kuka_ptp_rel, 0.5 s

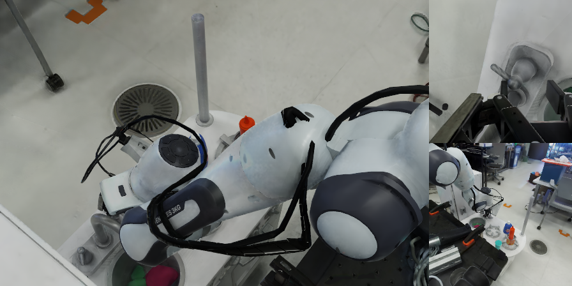R joints 9 100 11 -52 17 173 -122, 702 193 56, 33 25 -91, -87 -30 -39, 48. Camera 233 424 1146, 35 -40 -85, -75 -66 0

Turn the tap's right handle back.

PTP_REL {A1 0.67, A2 0.05, A3 -0.78, A4 0.45, A5 2.33, A6 -0.39, A7 -1.32}
GRIP(48.1)
